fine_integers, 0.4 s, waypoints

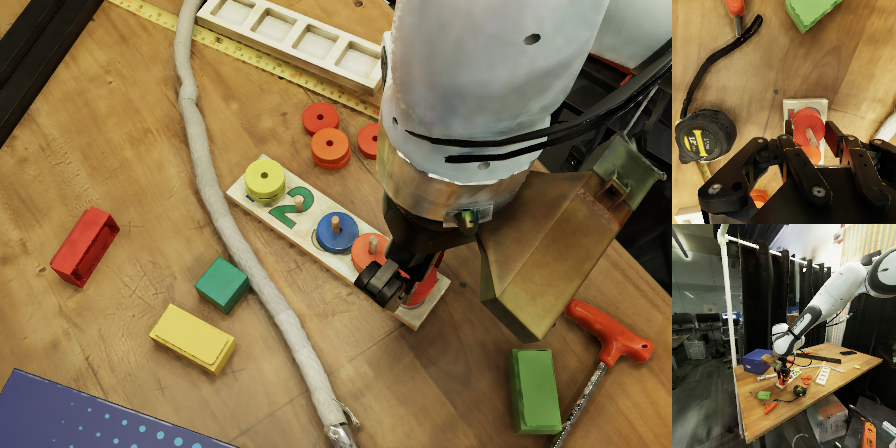R 563 111 47, 0 1 -100, 100 3 0, 35. Camera 763 201 546, -34 -30 -89, -66 75 0
56304,11128,4684,-21880,-22481,-79,3536

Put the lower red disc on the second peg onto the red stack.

56456,11268,4585,-21874,-22467,-66,2457
